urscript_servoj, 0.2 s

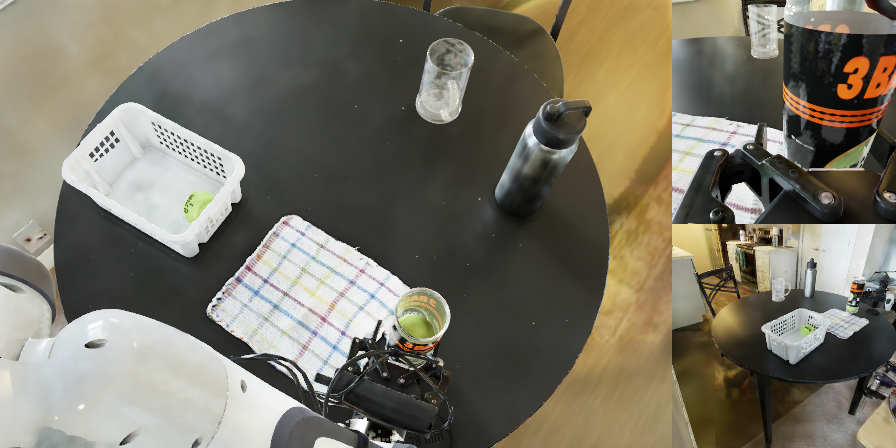R joints -23 36 -23 -121 114 104 30, 581 -303 106, 91 32 -27, 33 -94 0, 87. Camera 332 -373 950, 34 29 -89, 64 -76 0
servoj([-0.4016, 0.6325, -0.4040, -2.1120, 1.9926, 1.8178, 0.5263])
rq_move(1)

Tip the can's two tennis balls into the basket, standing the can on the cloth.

servoj([-0.4071, 0.6704, -0.3950, -2.0787, 2.0248, 1.8182, 0.5226])
rq_move(116)
